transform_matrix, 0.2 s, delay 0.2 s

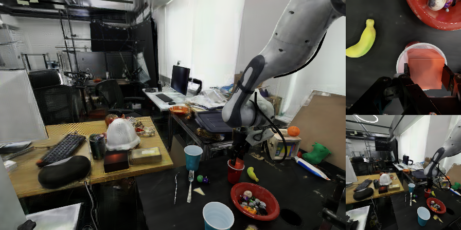R 536 -80 119, -2 1 -100, 16 99 1, 47. Camera 237 577 592, 71 -61 -35, -65 -76 1
matrix: -0.987 0.159 -0.018 0.536 0.158 0.987 0.010 -0.080 0.019 0.007 -1.000 0.119; gripper: 0.047

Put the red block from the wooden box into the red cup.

matrix: -0.987 0.158 0.000 0.541 0.158 0.987 0.001 -0.081 0.000 0.001 -1.000 0.109; gripper: 0.036
